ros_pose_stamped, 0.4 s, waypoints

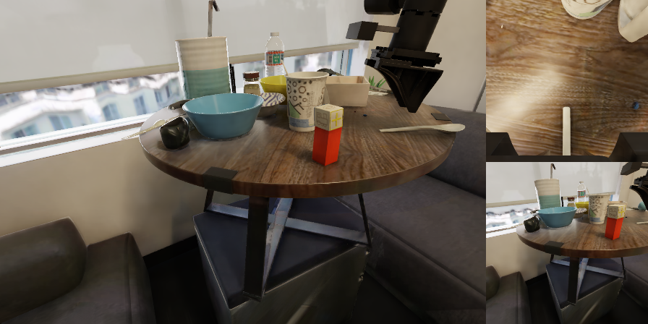R 398 -24 57, 11 12 -99, 71 -71 -1, 38. Camera 207 493 189, 74 -48 -47, -57 -82 -6
pose: {position: {x: 0.3979, y: -0.0236, z: 0.0571}, orientation: {x: -0.921, y: -0.382, z: -0.074, w: 0.037}}
gripper: {position: 0.0379}

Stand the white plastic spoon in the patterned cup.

pose: {position: {x: 0.4018, y: -0.0214, z: 0.0451}, orientation: {x: -0.922, y: -0.378, z: -0.076, w: 0.035}}
gripper: {position: 0.0393}
